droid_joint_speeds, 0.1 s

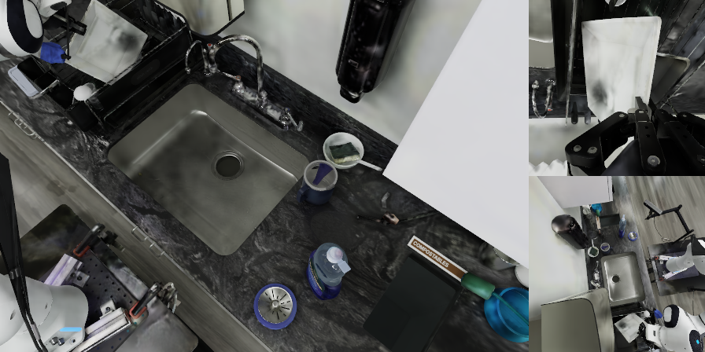R joints 10 6 29 -123 -15 160 35, 532 426 288, 45 30 -84, -29 94 18, 6. Camera 261 -477 955, 34 32 -88, 65 -76 -2

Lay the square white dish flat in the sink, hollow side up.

[0.00, 0.01, 0.00, 0.01, -0.01, -0.01, 0.01, 1.00]
